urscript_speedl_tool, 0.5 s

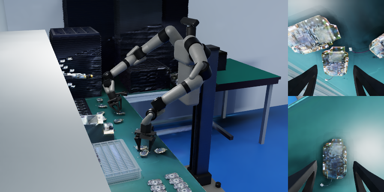R -169 791 1898, 41 91 -9, -19 -1 -98, 54. L 3 795 1377, -6 98 -20, 96 0 -29, 53. Camera 829, 0 34 94, 100 0 0

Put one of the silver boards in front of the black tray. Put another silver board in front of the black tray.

speedl(in_tool([-0.001, 0.001, 0.022, 0.00, 0.00, 0.00]), a=5) # right
rq_move(99) # right
speedl(in_tool([-0.001, -0.001, 0.021, 0.00, 0.00, 0.00]), a=5) # left
rq_move(101) # left
